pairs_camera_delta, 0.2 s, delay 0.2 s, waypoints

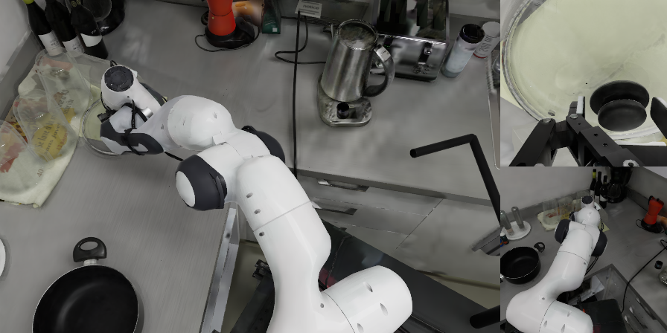R -405 -159 1340, -27 15 95, -78 55 -31, 66. Camera 1142, 0 -49 -87

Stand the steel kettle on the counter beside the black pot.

position x=-2 y=-3 z=-6 rotation rx=+0.6 ry=-0.4 rz=-0.1 grip=+1
